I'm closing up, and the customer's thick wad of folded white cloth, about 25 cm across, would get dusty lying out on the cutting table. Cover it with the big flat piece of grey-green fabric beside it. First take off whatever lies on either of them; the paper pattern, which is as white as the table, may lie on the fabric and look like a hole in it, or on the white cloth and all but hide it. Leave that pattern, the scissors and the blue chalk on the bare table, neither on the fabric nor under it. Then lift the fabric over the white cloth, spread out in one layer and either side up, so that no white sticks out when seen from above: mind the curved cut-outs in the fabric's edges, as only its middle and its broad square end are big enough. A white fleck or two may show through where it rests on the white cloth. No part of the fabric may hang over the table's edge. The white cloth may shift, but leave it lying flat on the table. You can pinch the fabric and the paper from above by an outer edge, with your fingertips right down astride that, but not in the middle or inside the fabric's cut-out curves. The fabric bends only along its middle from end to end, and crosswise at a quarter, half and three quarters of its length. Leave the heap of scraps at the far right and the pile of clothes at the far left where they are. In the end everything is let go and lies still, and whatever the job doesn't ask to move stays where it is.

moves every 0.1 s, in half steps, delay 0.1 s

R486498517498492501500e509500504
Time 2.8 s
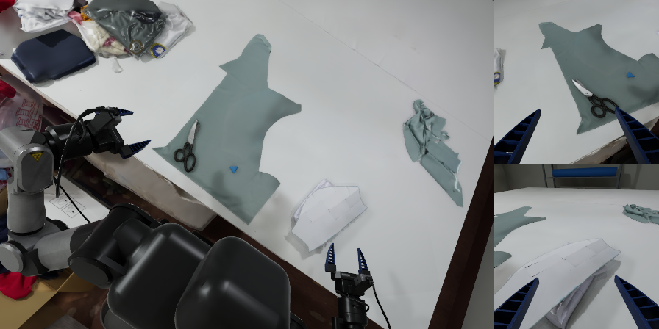C573 R633720228518528594598501481102e566687128 L450692322568557547557500418102e396687236

R445490558495472498500e536496512
R389482601486446496500e568490524
R343486612476424493500e597480538
R327496587463416484500e613466551
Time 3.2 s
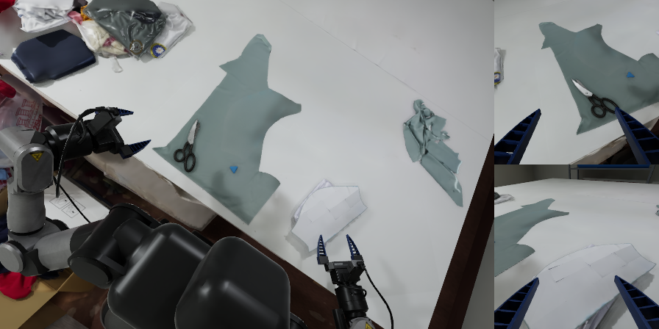C573 R613719243487539591599499515102e577684133 L450692322568557547557500418102e396687236

R339512544450418473500e615450559
R376526496442426461500e611434564
R434532459440440449500e597422563
R489526440444456444500e578416557
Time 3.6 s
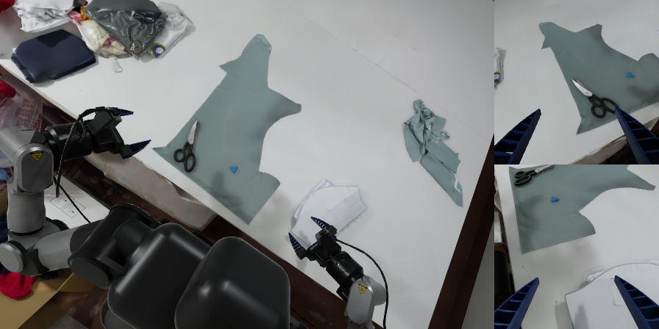C573 R588726243464577553578494562102e597673143 L450692322568557547557500418102e396687236

R526510440454472446500e558420546
R541498450466484455500e537434534
R531494469481490470500e521458521
R515496490493496488500e508482510
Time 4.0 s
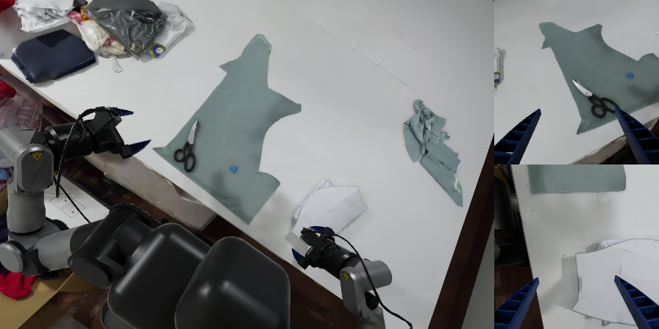C573 R595727233486595527566489574102e606661150 L450692322568557547557500418102e396687236

hold
hold
hold
hold
R502524499500500500460
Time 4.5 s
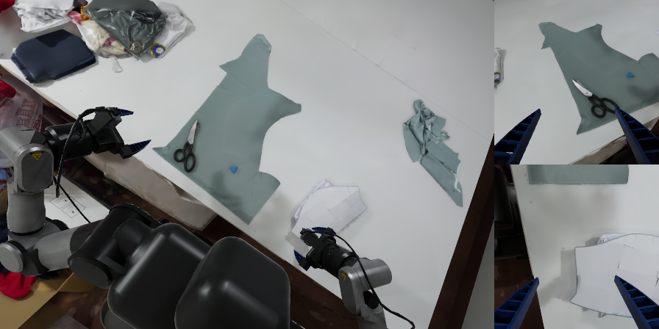C573 R595727233486596526566489574102e607660151 L450692322568557547557500418102e396687236

R503550501500500500460
R497564499498500501460e501500502
R497564499498500501460e503496505
R502552495498500501463
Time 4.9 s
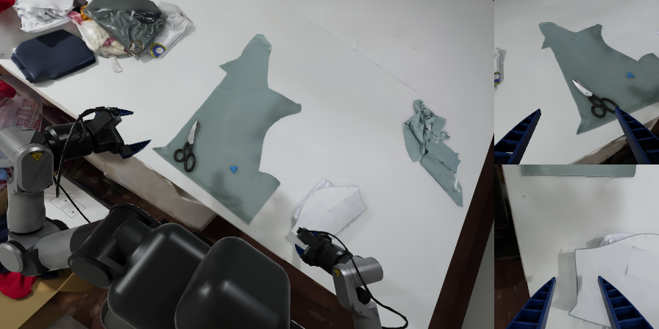C573 R596738233487596526566489575041e607662151 L450692322568557547557500418102e396687236

R499542498499500503480
R497528499500502500494
R496516500e502496503
R496506500501500502479e504490503
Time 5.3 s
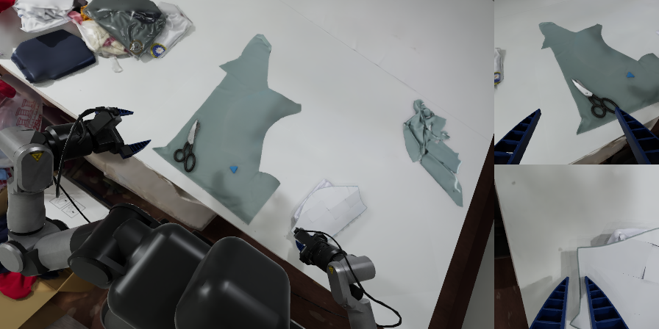C573 R596744233487596526566489574021e607663152 L450692322568557547557500418102e396687236

R500502500500498500479
R501500502500500500491
R500500500500500500491
R500500500500500500491
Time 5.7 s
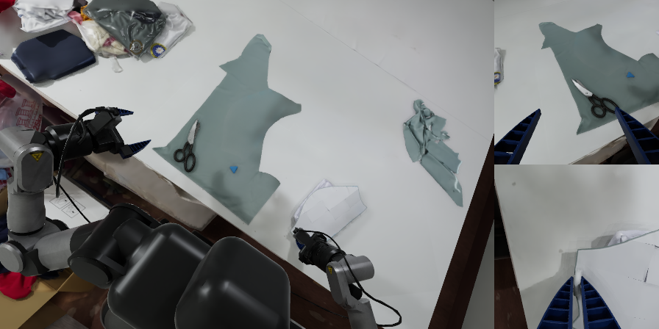C573 R596744233487596526566489574009e607662152 L450692322568557547557500418102e396687236

R500486500
R500472500
R502438499
R502412499
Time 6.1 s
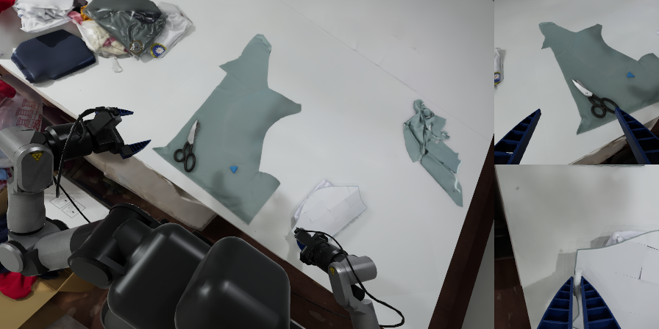C573 R595738233486596526566490574009e608658152 L450692322568557547557500418102e396687236

R505440502
R505480502e504472503
Re501486502
hold
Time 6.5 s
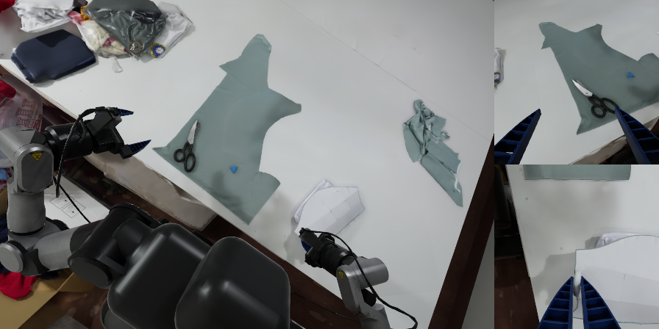C573 R596730233487596526566489574009e608651152 L450692322568557547557500418102e396687236

hold
hold
R523500480491500489491
R548500462481502478491
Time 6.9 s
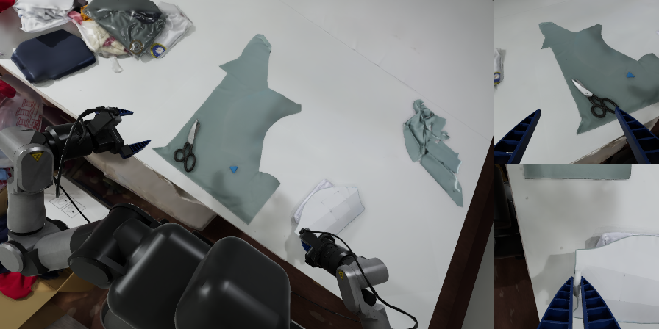C573 R597730231490597524566489574009e609649152 L450692322568557547557500418102e396687236

R540500469486500483491
R539500471490500485491e501456506
R551502460486500483491e499448503
R557502455485500481491
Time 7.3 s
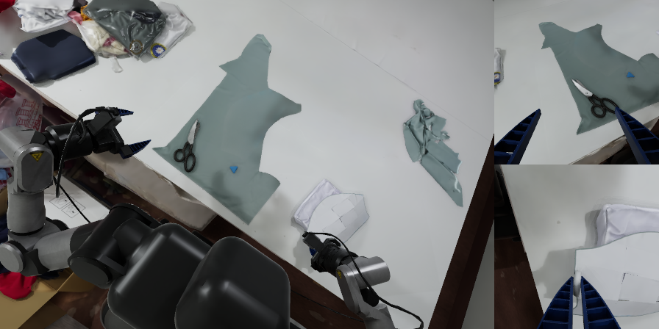C573 R607731224502599513565488575009e609642153 L450692322568557547557500418102e396687236

R558502456490500485491
R558506452491498489491
R560506448490500490491
R559508446491500491491
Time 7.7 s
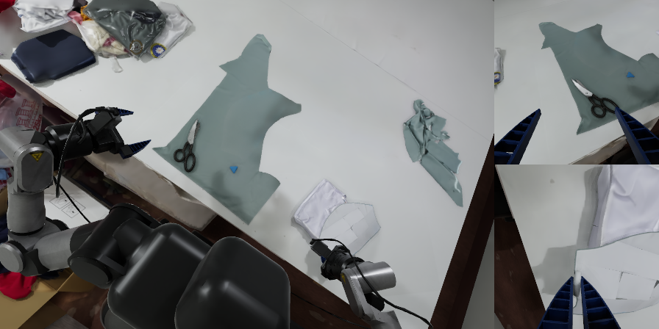C573 R618731216511599508563487577009e607630154 L450692322568557547557500418102e396687236

R560508448494498494491e478396542
R566508438491498491491
R565508443493500492491
R562506452496500493491
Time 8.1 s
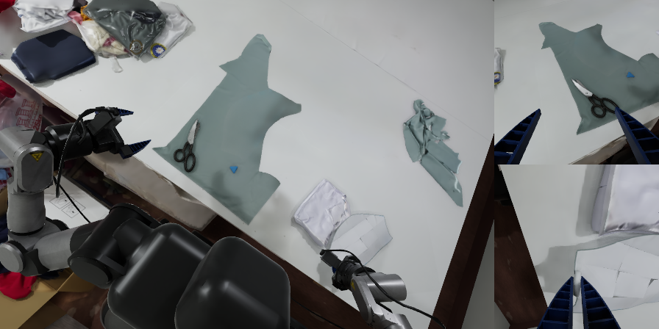C573 R630733206515599505561487578009e604616159 L450692322568557547557500418102e396687236

R562506452496500493491
R562506452498500492491
R562506452499500494491
R561508450497498495491
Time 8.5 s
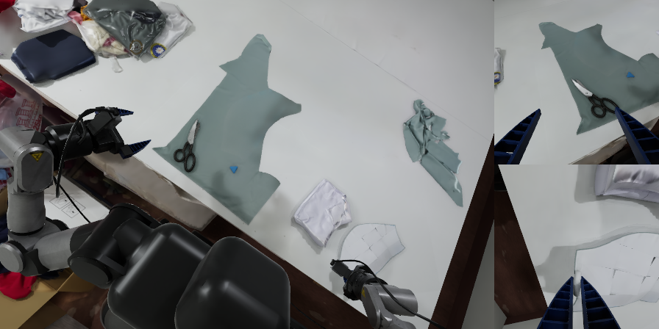C573 R642735197519598503559486579009e603615159 L450692322568557547557500418102e396687236

R562508452497498495491
R559510454497500495491
R559510454499500494491
R559512454
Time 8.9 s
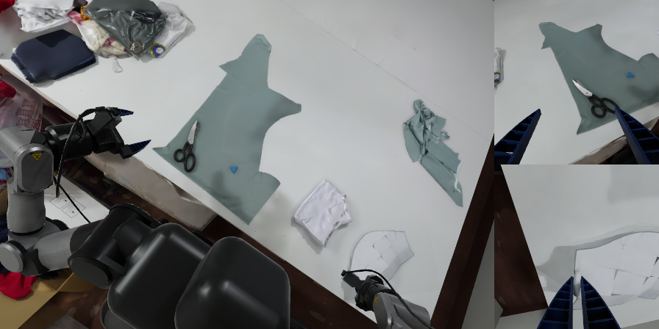C573 R654736188523597502557485581009e604618157 L450692322568557547557500418102e396687236

R559512449498500497491
R561512453500498496491
R559512454500498496491
R561512453
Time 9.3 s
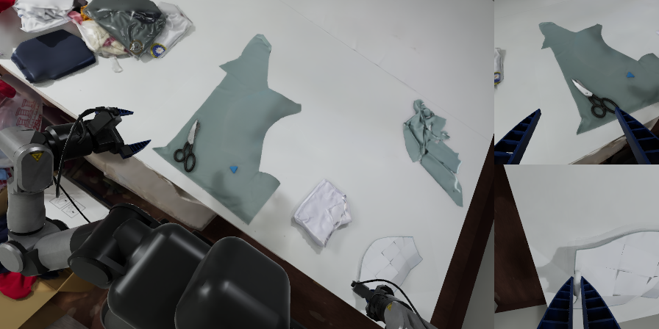C573 R666739178525597502555484582009e605623155 L450692322568557547557500418102e396687236

R560510455500500496491
R562512454
R559512454500498496491
R556512460
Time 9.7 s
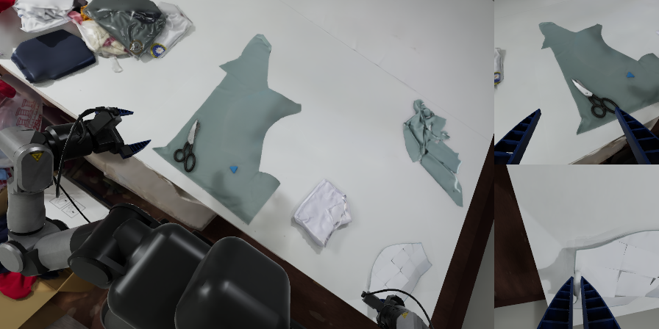C573 R677741169527596502553483583009e607632152 L450692322568557547557500418102e396687236

R537506475
R530506483
R530506483
R529508482
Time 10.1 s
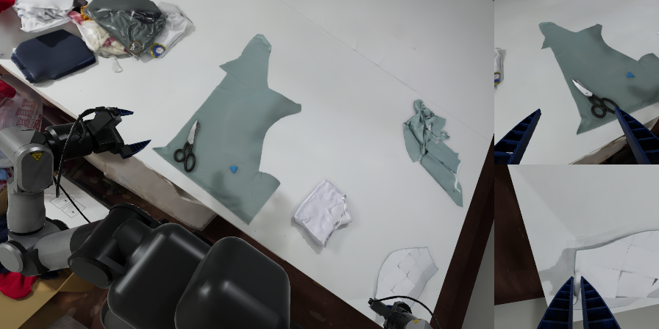C573 R684743163528596502553483583009e607640151 L450692322568557547557500418102e396687236

R524506486
R519504489
R516504491
R514502492
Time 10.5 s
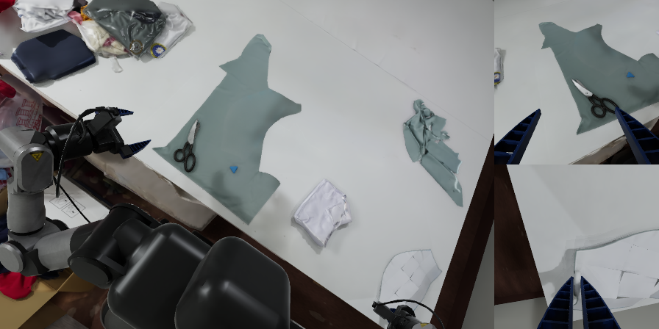C573 R688744161528596502553483583009e608646151 L450692322568557547557500418102e396687236

R510502494
R511502496
R509502495
R509502495
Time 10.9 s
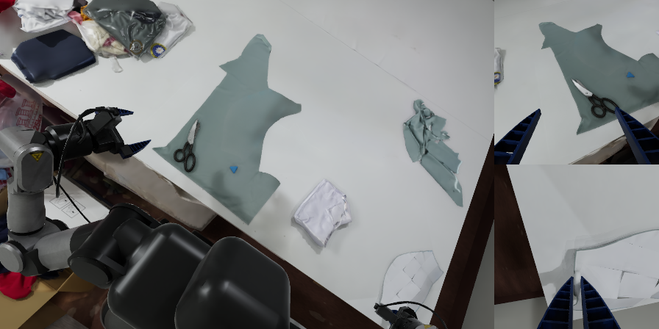C573 R689744159528596502553483583009e609649152 L450692322568557547557500418102e396687236

R507502496
R504502500
R503500501
hold
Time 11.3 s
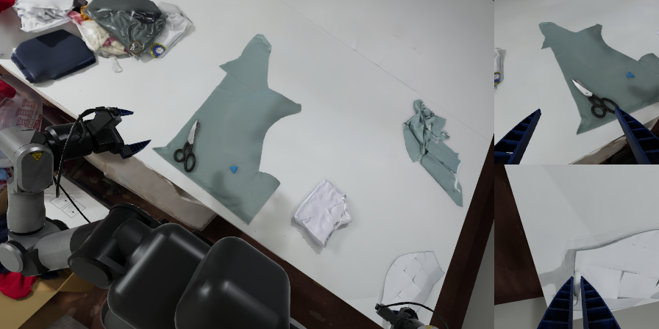C573 R690744159528596502553483583009e609650152 L450692322568557547557500418102e396687236

hold
hold
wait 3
R500514500499490498492
R500530500499480498492
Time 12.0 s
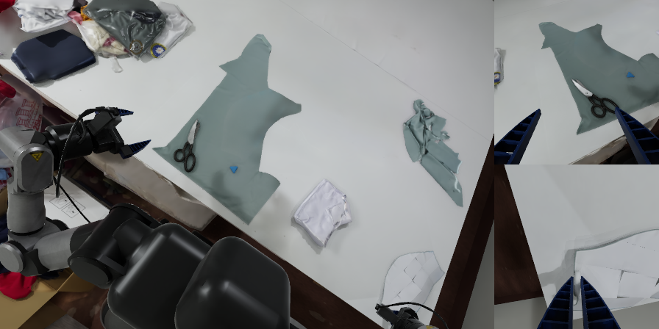C573 R691745159529596503550482585009e609652153 L450692322568557547557500418102e396687236

R496540497500488500492
R499538498
R501526502
R497520502
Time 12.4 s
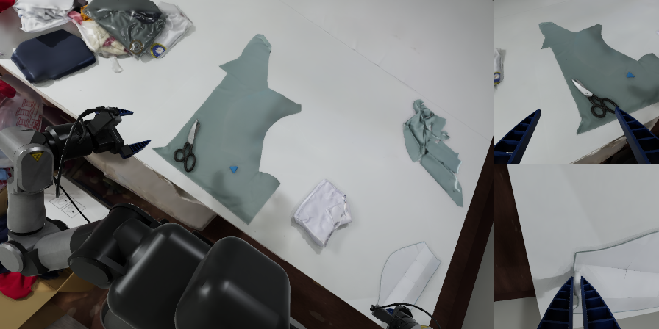C573 R691751159530595504545482587009e609656153 L450692322568557547557500418102e396687236

R494514501501500502531
R491512500499498503531
R495506498499500503523
R499500498500500500505
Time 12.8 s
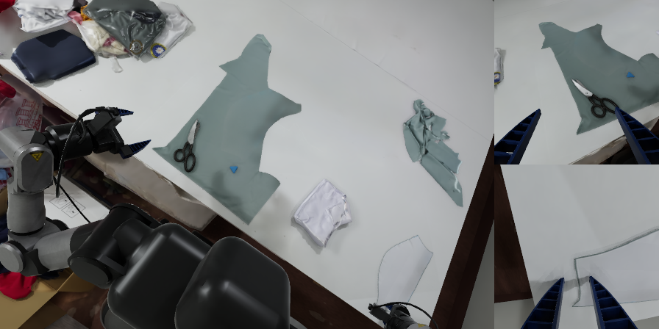C573 R691753159529596505545482587038e609657154 L450692322568557547557500418102e396687236

hold
hold
hold
R499472498
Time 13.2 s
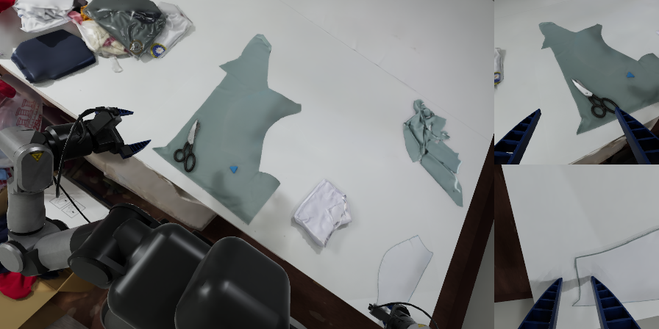C573 R691753159529596505545482588038e609655153 L450692322568557547557500418102e396687236

R499442498
R505414497
R503408498
R503406496
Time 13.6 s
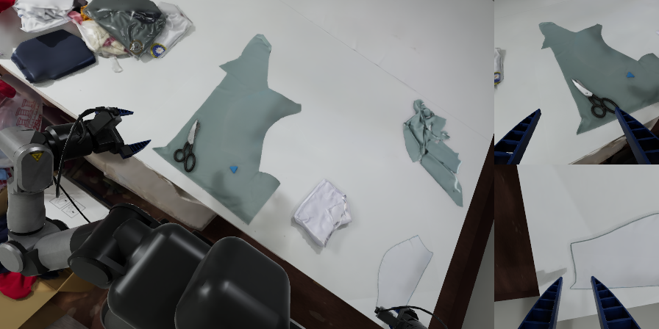C573 R690739159528596505545482587038e608646151 L450692322568557547557500418102e396687236

R503406496
R503444496
R503480496
hold
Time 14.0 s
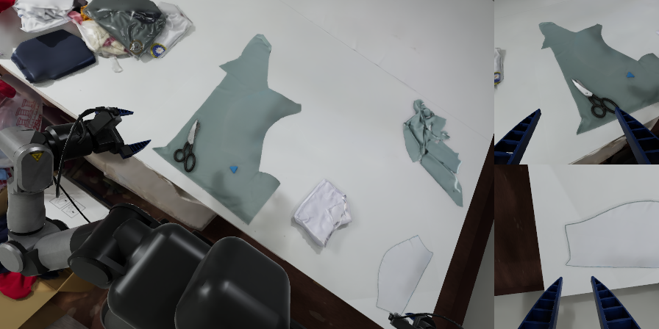C573 R690727159529596505545482587038e607637151 L450692322568557547557500418102e396687236

hold
R503496501
hold
L503502501e501502502
L513504502503506501500e502506508
L528510505505514502500e505510518
L542514506510520501500e508516527
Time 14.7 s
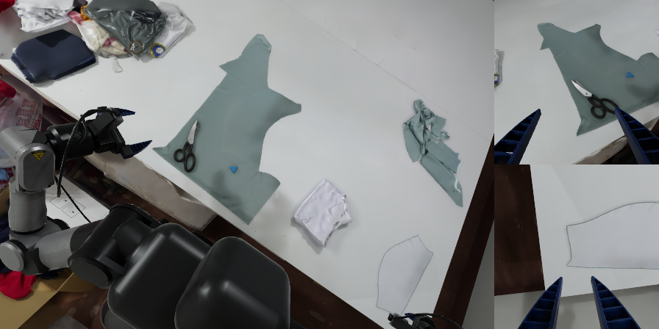C573 R690727159529596505545482587038e607637151 L452693323569556545553502415102e396689238

L557518507512526500500e512520534
L570520507514532501500e515524544
L583520504517538502500e520524553
L596520499523544503500e524526560
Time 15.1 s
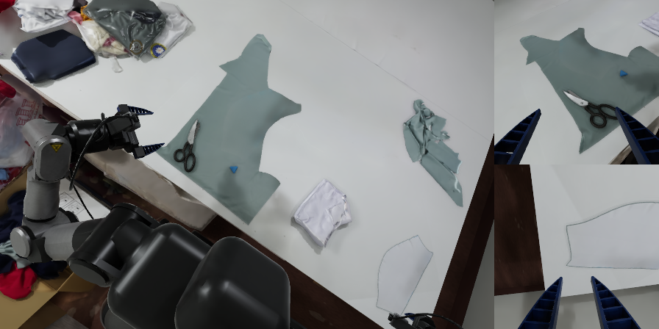C573 R690727159529596505545482587038e607637151 L466697324577553534533512406102e399693246

L605522496527548503500e529524564
L615522489530552504500e533522568
L620520481532556505500e539520574
L624518472537560505500e544516579
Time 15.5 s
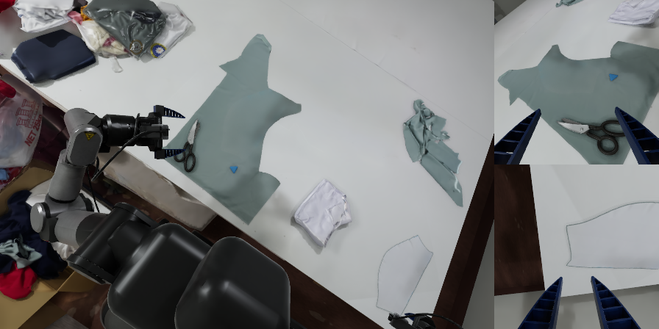C573 R690727159529596505545482587038e607637151 L489701321585551515496534406102e406697259

L622520464540562505500e547510577
L623522457545564507500e550504578
L617522451550566507500e553498578
L609524444551568506500e556490576
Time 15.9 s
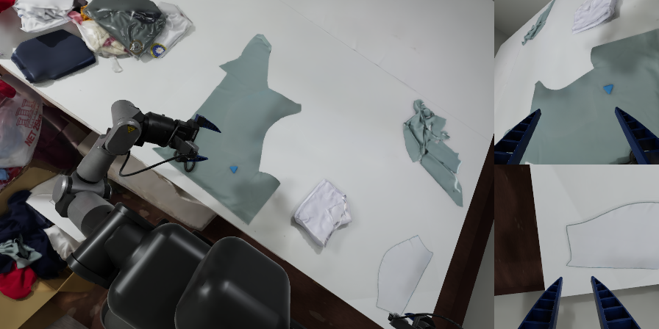C573 R690727159529596505545482587038e607637151 L513706313584554493455560434102e416698275

L598530441552568508500e557484574
L586534441555568508500e558478571
L572538444558570509500e558472566
L557542450556570510500e556466563
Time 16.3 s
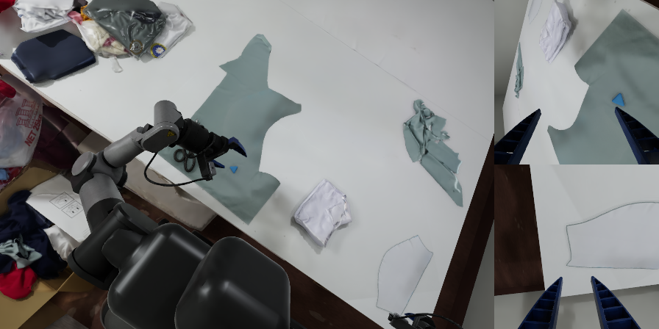C573 R690727159529596505545482587038e607637151 L531713300573565477432573491102e427694289

L544544460556568510500e554460557
L533548468556566510500e551458551
L521550479554564511500e548456544
L509548491551560513500e543454540
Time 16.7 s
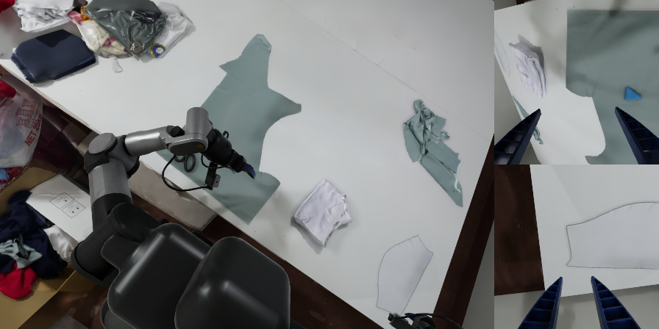C573 R690727159529596505545482587038e607637151 L537723293555579475438559552102e437686299

L501546502549558514500e540452535
L495542512546554513500e535452531
L489538522542550513500e531454526
L486534528538546515500e528458521
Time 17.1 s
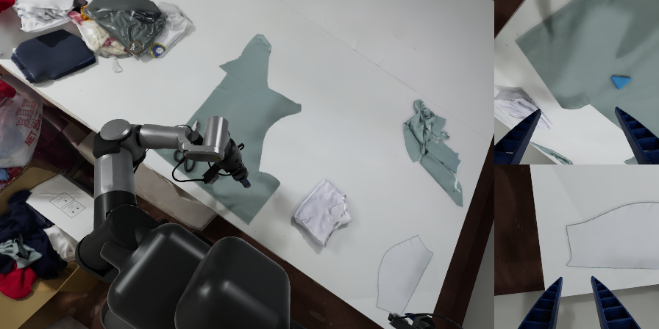C573 R690727159529596505545482587038e607637151 L536733294539591484463531588102e445678305

L485528531535540513500e524462519
L483522532530534513500e517464514
L483518532525528511500e515470510
L488512527519522510500e511476508
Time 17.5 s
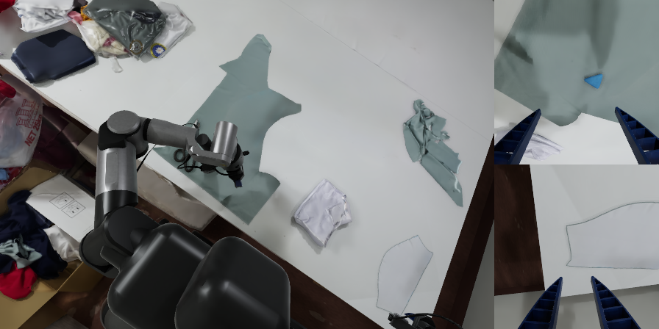C573 R690727159529596505545482587038e607637151 L533738300528596496486508599102e449671308

L489508522515516506500e507482505
L494504515509510504500e502488503
L497502506e501494502
hold
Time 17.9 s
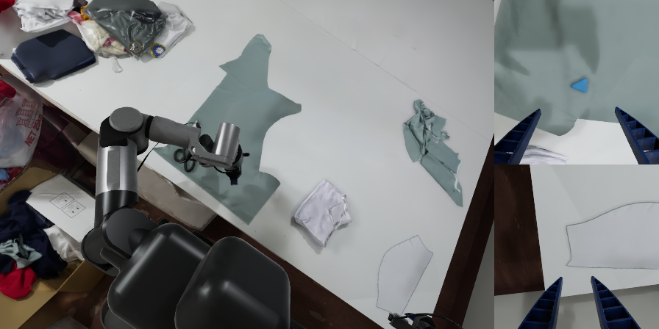C573 R690727159529596505545482587038e607637151 L532739303524597500494501600102e450668309

hold
hold
hold
L500512500500500500460
L499524503500500500460
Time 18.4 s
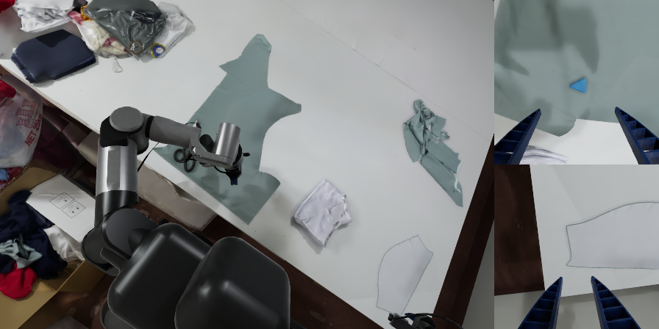C573 R690727159529596505545482587038e607637151 L532739303524597501494501600090e450668309

L498530501500500500460
L497532499500500500477e500496500
L497532499500500500490e501494502
L496530505
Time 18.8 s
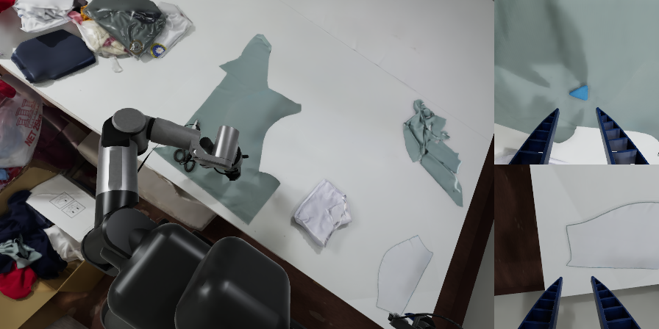C573 R690727159529596505545482587038e607637151 L532746303525597500494501600049e450670309

L498528505
L497530499
L497530499
L499526498
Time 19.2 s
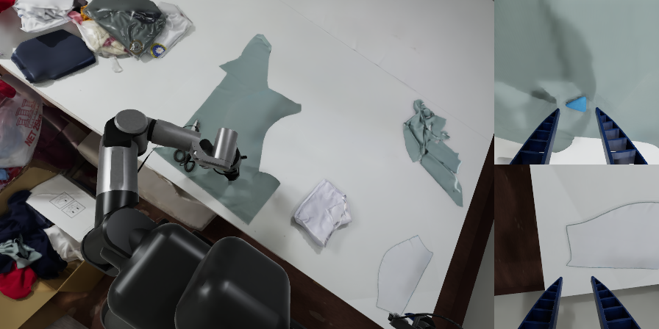C573 R690727159529596505545482587038e607637151 L531751304525597501494501600049e451671309

L499518498
L499512498
L500508500498500501466
L500504500498500501466
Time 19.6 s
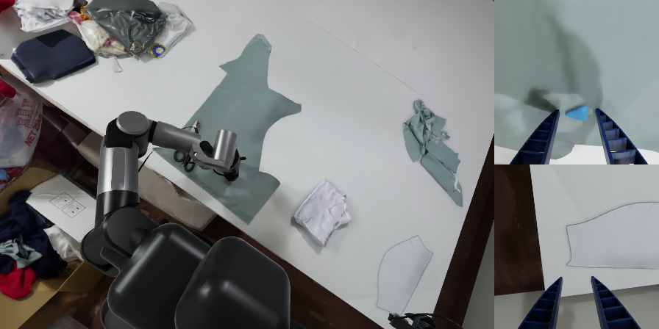C573 R690727159529596505545482587038e607637151 L532754303525597500494501600038e451672308

L498502501500500500478
L496502500500500500487
L496502500500500500487
L497502499500500500487
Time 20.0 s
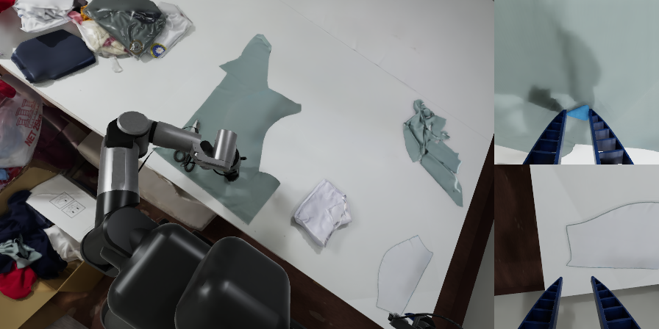C573 R690727159529596505545482587038e607637151 L532754304525597500494501600029e451672308

L498490501
L498478501
L501476502
L505472502
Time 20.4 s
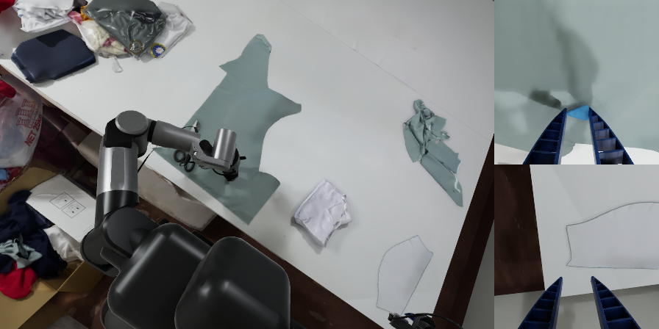C573 R690727159529596505545482587038e607637151 L531751304524597500494501600029e450671309

L504470500
L505464502
L504464500e502470508
L505464502e502468508
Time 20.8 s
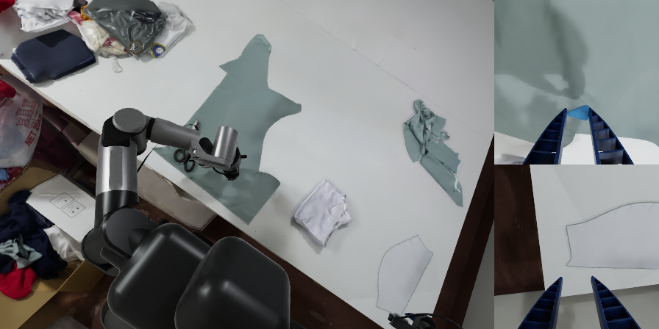C573 R690727159529596505545482587038e607637151 L531746303524597500494502600029e450668309

L505474502
L503476501
L502470499
L505464502
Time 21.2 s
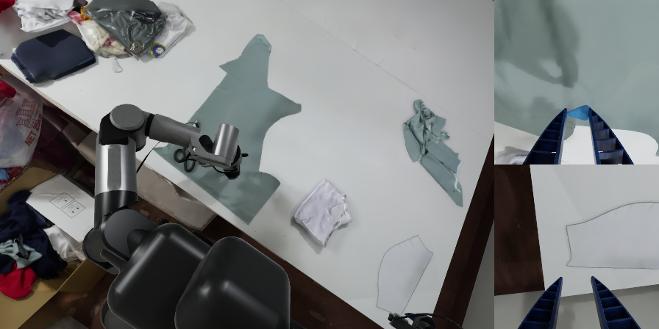C573 R690727159529596505545482587038e607637151 L531741303524597500494501600029e450664310

L505464502
L504464500e503468505
L504474500e503468505
L504486503
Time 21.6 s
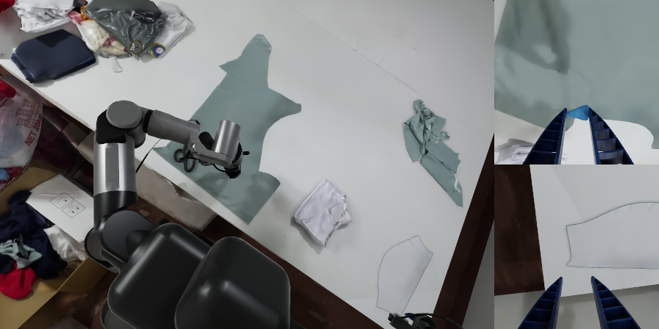C573 R690727159529596505545482587038e607637151 L531735304524597500494501600029e450660311

L503494501
L504496500
L503496498
L503496498
L502498499
L503498501
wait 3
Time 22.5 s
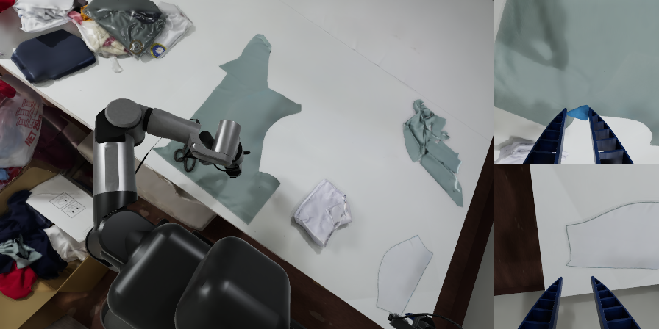C573 R690727159529596505545482587038e607637151 L531735304525597500494501600029e450658311

hold
L495504512498492501490e497498499
L478512547496474505490e488496500
L451524593495448507490e477490499
L423532632494426510490e464486497
L390534660494410510490e456482495
